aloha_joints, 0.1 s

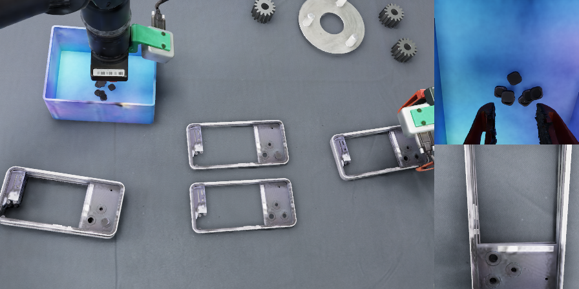R joints 23 125 -61 -13 -72 -29, 370 -265 79, -2 19 -98, 100 7 0, 93. L joints -27 150 -96 14 80 36, 507 227 67, 1 0 -100, -100 3 -1, 23. Camera 163 197 696, 31 -19 -93, -9 -98 17
[-0.469, 2.620, -1.678, 0.242, 1.402, 0.626, 0.24, 0.396, 2.186, -1.066, -0.221, -1.259, -0.515, 0.99]

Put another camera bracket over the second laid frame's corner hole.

[-0.428, 2.625, -1.709, 0.264, 1.371, 0.650, 0.25, 0.396, 2.186, -1.066, -0.221, -1.259, -0.515, 1.00]
